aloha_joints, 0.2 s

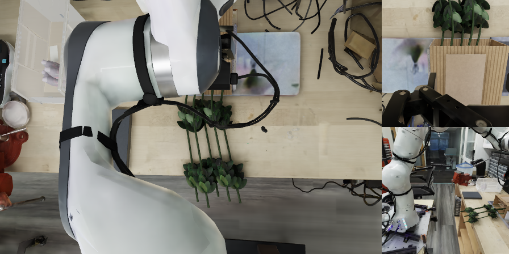R joints 11 27 -6 -88 3 115 6, 681 76 236, -1 0 -100, 3 100 0, 88. Camera 469 -8 865, 12 15 -98, 2 -99 -15
[0.200, 0.465, -0.112, -1.540, 0.060, 2.008, 0.099, 1.00]

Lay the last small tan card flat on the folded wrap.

[0.203, 0.469, -0.115, -1.534, 0.061, 2.014, 0.097, 1.00]
